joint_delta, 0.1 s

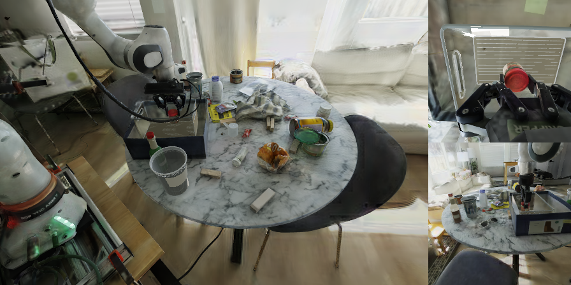R joints 15 15 -6 -131 3 146 -35, 521 78 92, -2 0 -100, -65 76 1, 45. Camera 125 -572 576, 52 52 -68, 67 -74 -6

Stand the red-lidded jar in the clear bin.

R498540504508508548495460
